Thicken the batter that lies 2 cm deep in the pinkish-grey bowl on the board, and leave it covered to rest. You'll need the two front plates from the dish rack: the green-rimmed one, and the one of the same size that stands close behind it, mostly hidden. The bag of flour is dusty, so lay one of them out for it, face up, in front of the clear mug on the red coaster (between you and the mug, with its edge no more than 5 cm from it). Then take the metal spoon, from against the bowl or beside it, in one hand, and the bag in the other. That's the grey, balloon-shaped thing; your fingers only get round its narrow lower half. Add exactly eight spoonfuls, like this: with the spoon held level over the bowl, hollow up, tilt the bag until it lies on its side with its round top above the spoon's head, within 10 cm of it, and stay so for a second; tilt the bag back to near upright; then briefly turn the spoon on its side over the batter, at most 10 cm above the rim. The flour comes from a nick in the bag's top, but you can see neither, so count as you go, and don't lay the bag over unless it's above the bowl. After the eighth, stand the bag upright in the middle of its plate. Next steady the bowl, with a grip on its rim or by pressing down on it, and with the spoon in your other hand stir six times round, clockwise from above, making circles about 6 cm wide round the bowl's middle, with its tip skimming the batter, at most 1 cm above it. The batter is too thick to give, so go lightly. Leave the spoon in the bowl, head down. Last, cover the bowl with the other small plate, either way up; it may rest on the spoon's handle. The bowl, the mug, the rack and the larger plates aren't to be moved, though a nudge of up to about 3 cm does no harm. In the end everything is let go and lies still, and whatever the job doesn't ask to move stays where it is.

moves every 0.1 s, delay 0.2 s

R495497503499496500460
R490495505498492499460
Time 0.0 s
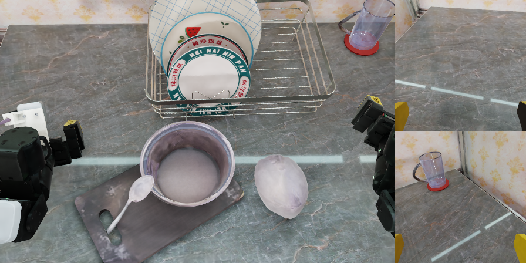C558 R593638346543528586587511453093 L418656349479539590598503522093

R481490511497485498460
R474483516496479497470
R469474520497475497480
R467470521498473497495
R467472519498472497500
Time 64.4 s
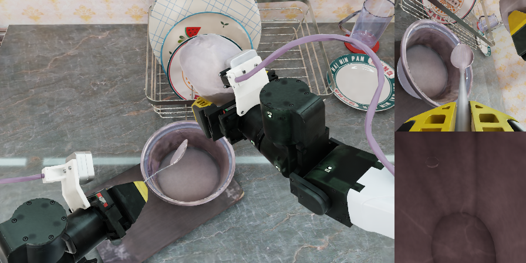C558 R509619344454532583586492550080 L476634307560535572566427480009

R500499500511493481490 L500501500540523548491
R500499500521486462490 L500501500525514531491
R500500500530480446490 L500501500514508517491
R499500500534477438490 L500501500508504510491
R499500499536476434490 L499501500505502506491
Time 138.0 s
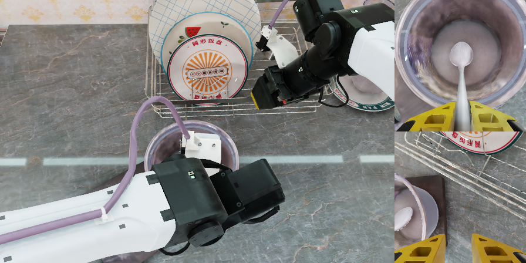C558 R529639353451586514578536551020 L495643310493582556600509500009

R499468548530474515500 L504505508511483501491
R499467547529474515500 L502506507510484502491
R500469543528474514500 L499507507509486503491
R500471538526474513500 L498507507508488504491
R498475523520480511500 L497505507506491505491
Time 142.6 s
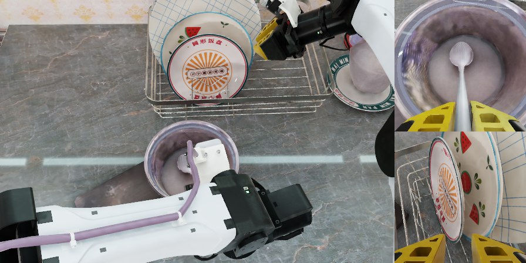C558 R529635383422560519531510595020 L498648313476570567596505529015

R482519505 L501494499
R483523506 L501488497
R486525506499501498500 L500478495
R488527506500501498500 L498470493
R489528504501501498500 L485466495500503500500
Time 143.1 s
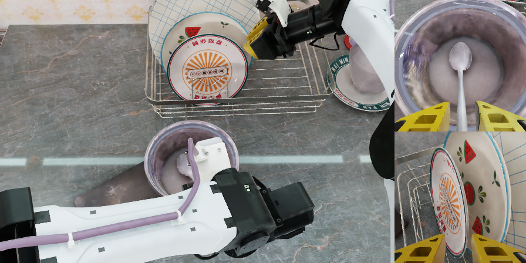C558 R523635384421559520530508595020 L498646314476570567596505529020

R489523504503501498500 L473464496500506499500
R492513504504501498500 L475471496500505499500
R493511503503501498500 L470475498500507498500
R493511503502501497500 L466484502500509499500
R493511503502500497500 L458488504499511499500
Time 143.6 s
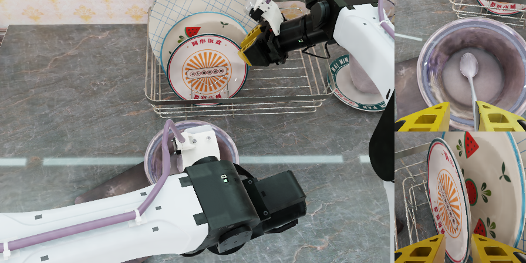C558 R521640384421558520531508595020 L493635313479570568597505525020

R493511503502500497500 L475487504500509496500
R493511503502500497500 L480485506501511494500
R493511503501500497500 L479489506501512494500
R494511502 L469492506500514495500
R495510501 L478489506501511494500
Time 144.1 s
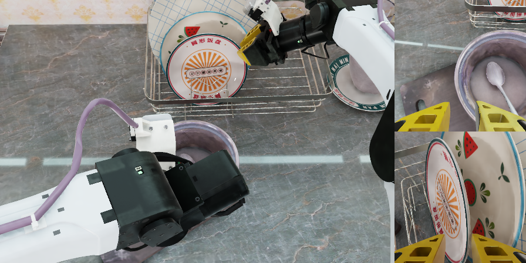C558 R521640385421558522531507595020 L477631314483571568598508516020

R496510500 L482488506502513493500
R500509499 L481492507502515493500
R503509498496500501500 L472495507501516494500
R503508498496500501500 L482491506502514493500
R503508498497500501500 L486490507503516493500
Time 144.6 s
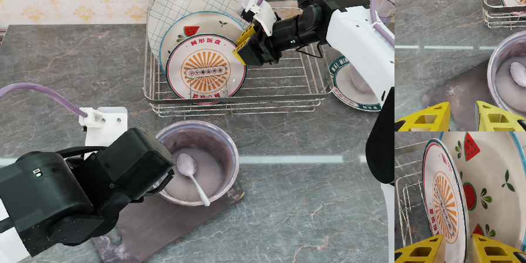C558 R519640385423560524531502595020 L461629316490573568600508506020

R503506498497500501500 L484494508503517494500
R503504497497500501500 L477496509503518494500
R502503497 L487492508504517493500
R500502496 L495490508505518493500
R500501497 L500492508505518493500
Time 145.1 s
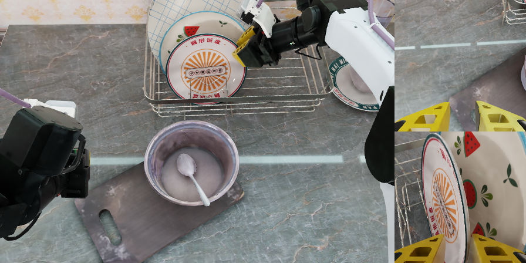C558 R519642386423560523531503595020 L444628318497575566600506497020

R500501497 L499494508506516493500
L500492508507514493500
L504490508508514493500
L506489509508513494500
L507489509509511494500
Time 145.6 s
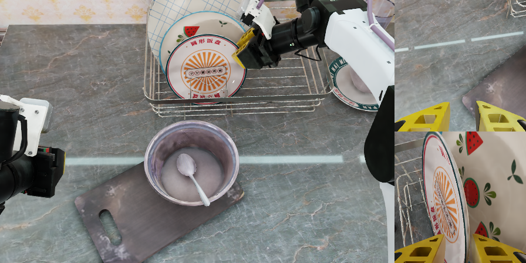C558 R519642385423560522531505595020 L436629318505577563599504487020

L507489509509510494500
L506489509509509494500
L504488510509509494500
L506488509509508494500
L509488509509507495500
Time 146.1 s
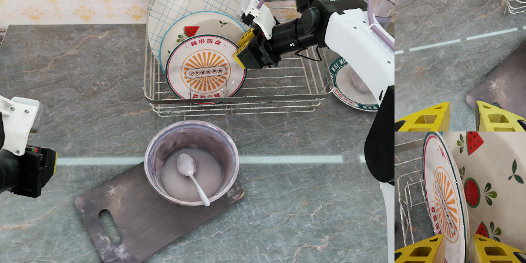C558 R518642385423559522531505595020 L433629319511578562598502481020

L512488509509507495500
L512488509509506495500
L511488509509505495500
L510488509509504495500
L508489508509503496500
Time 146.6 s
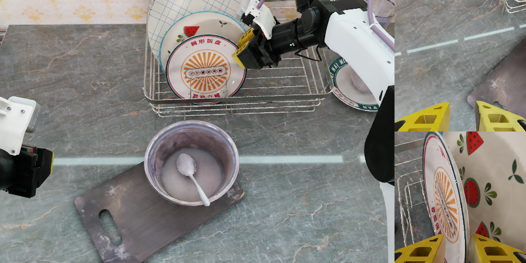C558 R518642385423559522531505595020 L433629319514577562597501478020

L506490507507502497500
L504493506505501498500
L502496505503501499500
L501498503
hold
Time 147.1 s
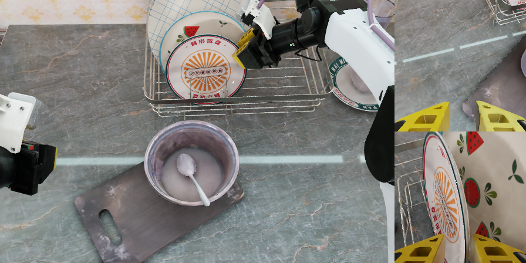C558 R518642385423559522531505595020 L435626321518572567597499475020

hold
L499502499
L499502499
L499502499
R500499500500500500480
R500499500500500500480
R500499500500500500494
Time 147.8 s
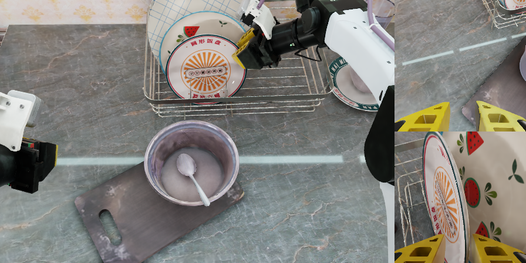C558 R519643385423560522531505595014 L436626322519571568597499474020

R499498500
R499498500
hold
R499497498503500500496
R499496496506500501496
R500491493510500501496
R502485490513500501497
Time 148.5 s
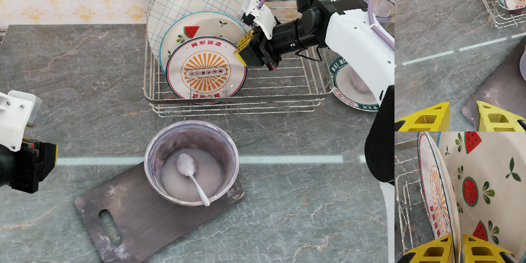C558 R519643385422559523531505595005 L435626322519571568597499474020

R502476492512500501497
R503468495511501503497
R505455498508501505497
R506441498507501508497
R507423498506502511497
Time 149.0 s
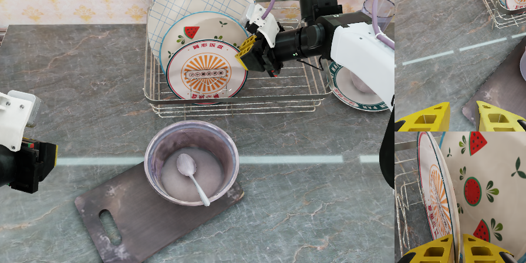C558 R520643383421555528531497595005 L435626322519571568597499474020

R506424498507501510497
R502428496508500509497
R499419493508498512497
R498429492507498511497
R499413492507498513497
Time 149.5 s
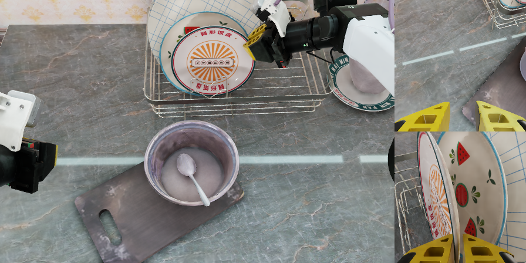C558 R523636385421553531536498593005 L435626322519571568597499474020

R499421490507497512497
R497428489507497511497
R498421486506497513497
R497429486506496512497
R495431485506496511497
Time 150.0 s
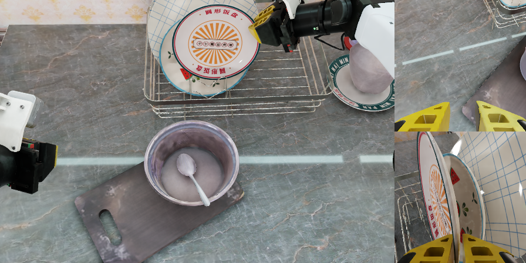C558 R525626386419548534538499592005 L435626321519572567597499474020

R494441484506495509497
R497448491510497506497
R498450496512498504497
R498450498514499504497
R499454498513499503497
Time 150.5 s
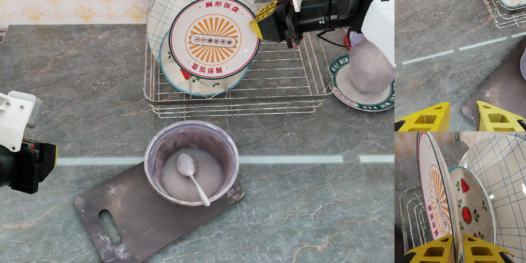C558 R524620383415544529536509593005 L435626321519572567597499474020

R499464498511499502497
R499479502508500501497
R500497505504500500497
R500509505
R500511504
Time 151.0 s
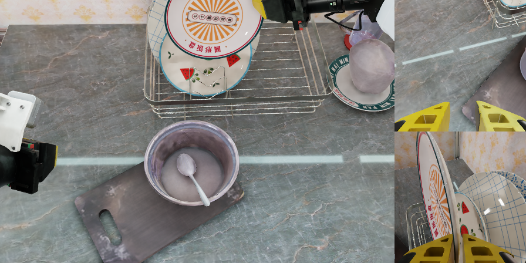C558 R524606382413537532534499594005 L435626321519572567597499474020

R501511504
R501512503
R501512503
R501512503
R501512503
R501511503
R501512503
R500512497494502500497
R498511491491504501497
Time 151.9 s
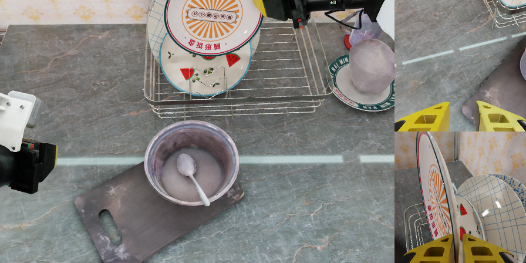C558 R524605382413537533534497594005 L435626321519572567597499474020

R496508480485508503497
R495495471483511505497
R494479464483513506497
R490464462486513508497
R489464462486513508497
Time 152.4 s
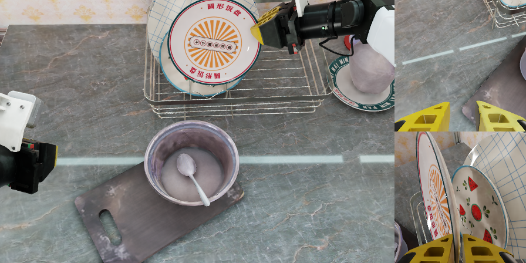C558 R524620377415544530541520589005 L435626321519572567597499474020

R490474463484514508497
R491485465481514508497
R492491466480515507497
R492492467480515507497
R493491466481515507497
